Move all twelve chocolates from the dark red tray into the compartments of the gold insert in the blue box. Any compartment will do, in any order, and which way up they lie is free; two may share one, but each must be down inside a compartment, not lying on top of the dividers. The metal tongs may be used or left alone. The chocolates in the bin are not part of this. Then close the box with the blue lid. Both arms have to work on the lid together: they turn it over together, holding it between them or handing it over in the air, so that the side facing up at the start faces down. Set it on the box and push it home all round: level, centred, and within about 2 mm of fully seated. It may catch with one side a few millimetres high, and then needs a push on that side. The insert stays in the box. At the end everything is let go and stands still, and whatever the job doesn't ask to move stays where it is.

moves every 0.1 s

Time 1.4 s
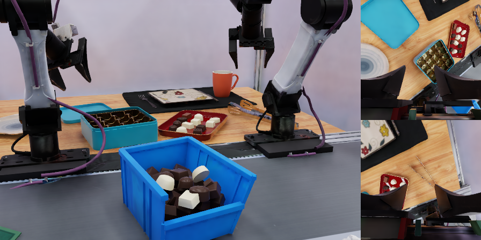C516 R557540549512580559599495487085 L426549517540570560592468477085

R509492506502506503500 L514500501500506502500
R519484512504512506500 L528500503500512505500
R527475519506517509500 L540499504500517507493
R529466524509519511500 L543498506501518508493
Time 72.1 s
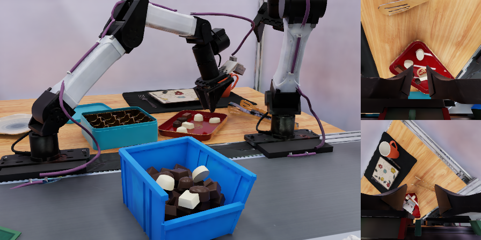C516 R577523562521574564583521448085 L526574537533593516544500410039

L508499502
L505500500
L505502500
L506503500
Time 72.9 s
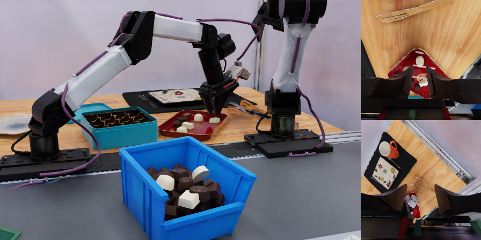C516 R577523562521574564583521448085 L529578539532594515545499411039

L502497500
L501495499
L502494499
L502494499
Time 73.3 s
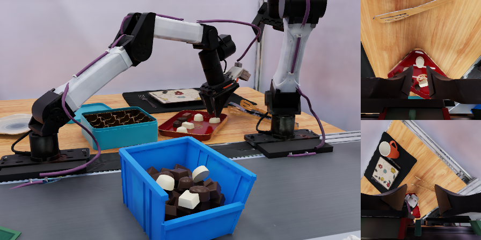C516 R577523562521574564583521448085 L530578539532594515545499411039

L502494499
L502495499
L500498499
hold
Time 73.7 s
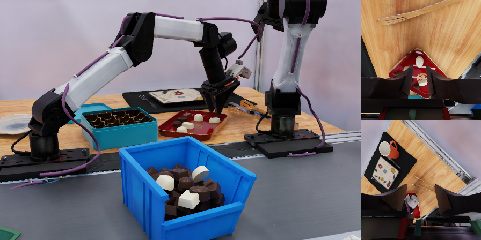C516 R577523562521574564583521448085 L530577539532593515545499410039

hold
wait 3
L499505500
L499508500500499500500
L499509500
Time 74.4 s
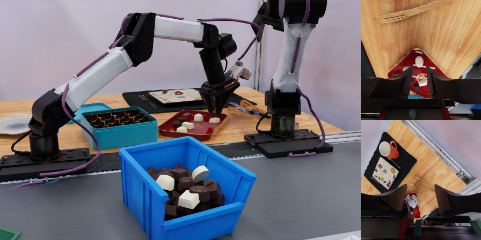C516 R577523562521574564583521448085 L530578538531594515545499411039

L500510500
L502507502
L502506502
L502504502
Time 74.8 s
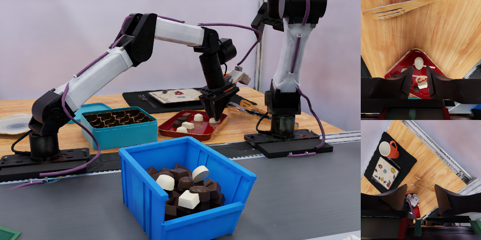C516 R577523562521574564583521448085 L529581538530594514545499411039

L502503502
L503499503
L503496503502499498500
L503495503502499498500
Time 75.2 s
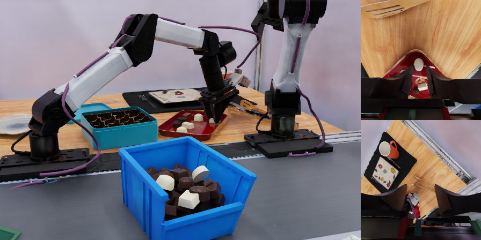C516 R577523562521574564583521448085 L529583538530594514546499411039

L503495502
L503495502
L502495502
L501495501
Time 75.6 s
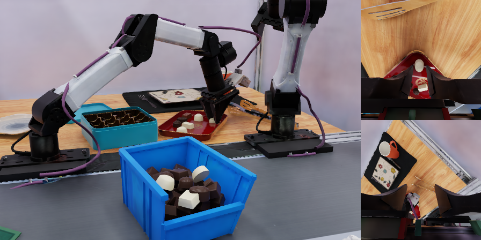C516 R577523562521574564583521448085 L530583538530594515546499411039

L501494500
L501494500
L501494500501500499476
L501494500501500499476
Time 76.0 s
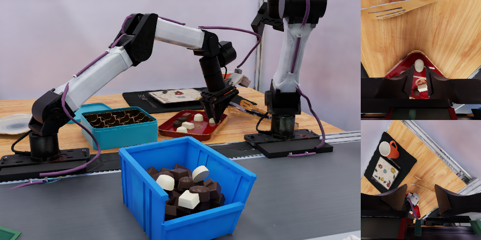C516 R577523562521574564583521448085 L530583538530594515546499411034

L501494500501500499482
L501495500501501499491
L501495501501501499491
L501495501501501499491
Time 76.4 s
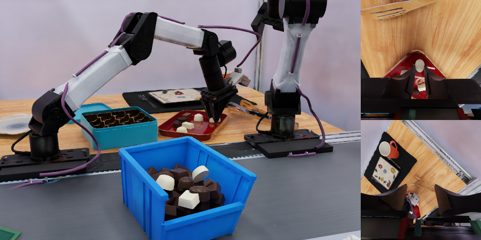C516 R577523562521574564583521448085 L530583538531594516546500411026

L499482500500500500490
L497469498500499500490
L483460488500493500490
L468457479500488500490
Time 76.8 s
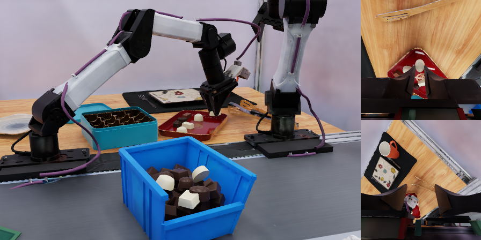C516 R577523562521574564583521448085 L527576537530594517548500412026

L457466471499485501490
L462472476501485499490
L471485483502486498490
L470499482501486499490
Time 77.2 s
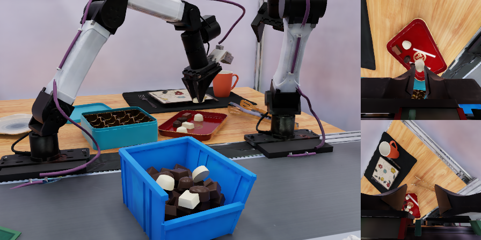C516 R577523562521574564583521448085 L514564527529593521559500419026

L468505480499486500490
L468502480500486500490
L469496482501486499490
L469494483502486499490
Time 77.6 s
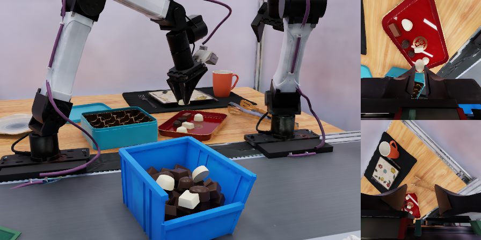C516 R577523562521574564583521448085 L503563519526594524568500427026

L468497482501486500490
L466501481500486501490
L465504480499485501490
L465506479499486501490
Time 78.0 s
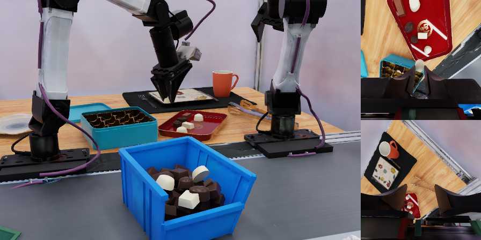C516 R577523562521574564583521448085 L492560511524593527576499435026

L464506479499486501490
L464507479499486502490
L464508480499486502490
L466510481499486503490
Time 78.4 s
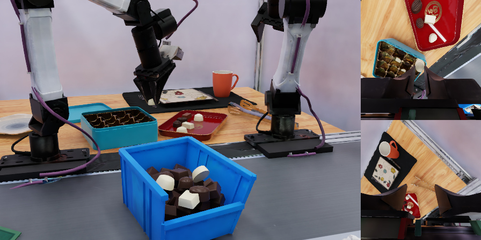C516 R577523562521574564583521448085 L481559503522593531583499444026

L469512482499487503490
L473512486498488504490
L476513488498490504490
L482512492497493504490
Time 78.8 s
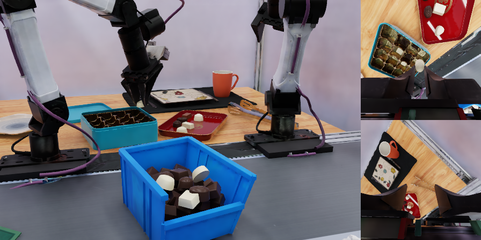C516 R577523562521574564583521448085 L474560498521592534588498453026

L484516493497495505490
L486517495497497505490
L487518495497497506490
L489517497498497505490
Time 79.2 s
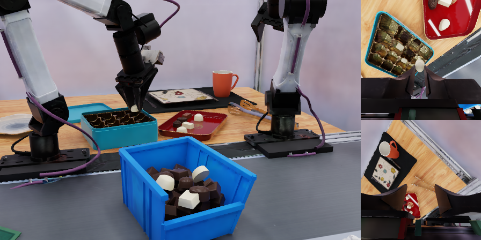C516 R577523562521574564583521448085 L471562496519593533589498454026

L491515499498497504490
L491515499499498504490
L491514499499498503490
L493512500499498503490
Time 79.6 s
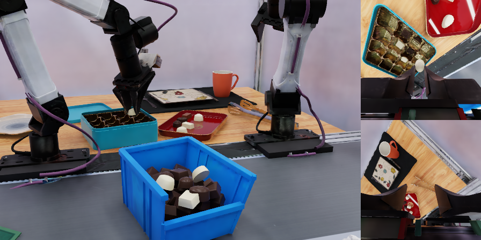C516 R577523562521574564583521448085 L469564494519593533589498454026

L495510502499498503490
L497509503498498504490
L496509503498498504490
L496510503498498504490
L496510503498498504490
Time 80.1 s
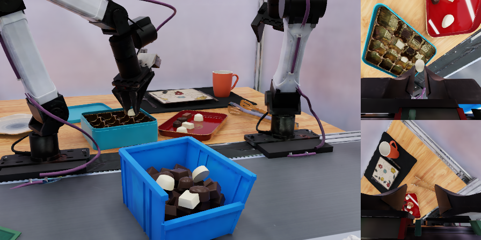C516 R577523562521574564583521448085 L469564494519592533589498455026

L496509503498498504490
L496507502498499503490
L498503501
hold
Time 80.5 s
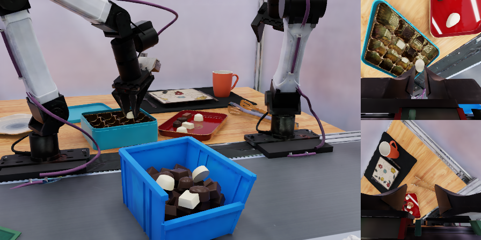C516 R577523562521574564583521448085 L468566495516593532590500456026

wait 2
L501507499
L502513498
L502517498
L502517498
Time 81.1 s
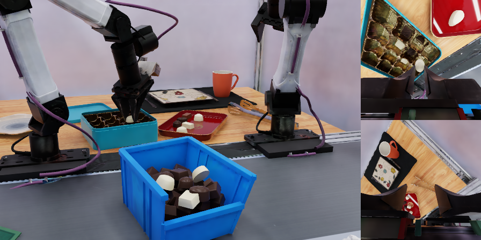C516 R577523562521574564583521448085 L467570495515594531590501456026

L503509499
L504504500
L504501500
L503501499
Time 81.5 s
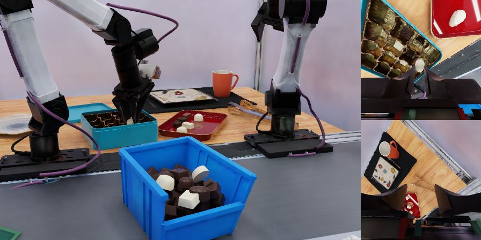C516 R577523562521574564583521448085 L468571495515593532590500456026

L502501498500500500514
L501501498500500500506
L501501498
L500501498
